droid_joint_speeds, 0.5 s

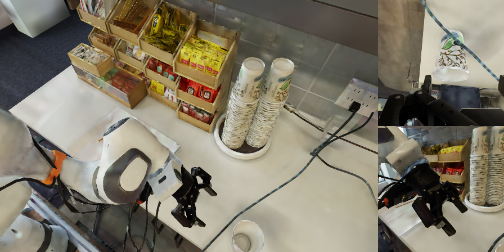R joints -78 -16 31 -147 -64 160 90, 353 -413 167, 8 -69 -72, 98 19 -7, 88. Camera 170 -472 836, 47 32 -82, 57 -83 0

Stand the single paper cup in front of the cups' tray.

[-0.07, 0.23, 0.03, 0.16, -0.32, -0.11, 0.35, 0.00]
